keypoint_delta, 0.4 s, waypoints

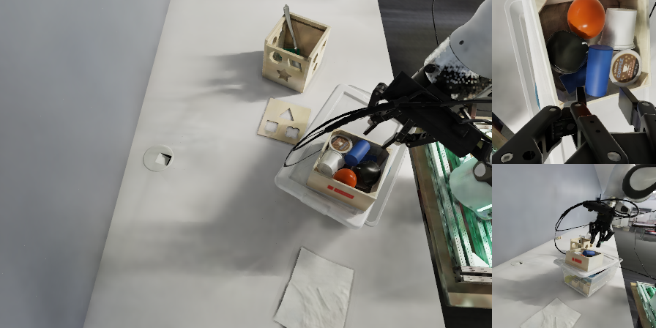R 262 500 313, -21 98 2, -76 -18 63, 39. Camera 723, 1 89 45, 100 -1 0

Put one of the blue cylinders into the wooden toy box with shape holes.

R485549501505500497496499500
